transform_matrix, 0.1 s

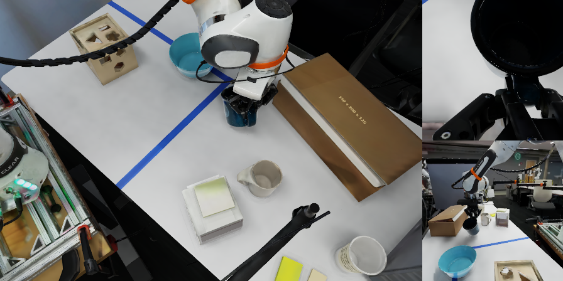R 583 -249 123, -3 -1 -100, 96 -29 -3, 25. Camera 219 -544 842, 28 36 -89, 79 -61 0
matrix: 0.287 0.957 -0.034 0.583 0.958 -0.287 -0.014 -0.249 -0.023 -0.029 -0.999 0.123; gripper: 0.025

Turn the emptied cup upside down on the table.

matrix: 0.329 0.933 -0.148 0.584 0.856 -0.360 -0.370 -0.237 -0.398 -0.005 -0.917 0.146; gripper: 0.000
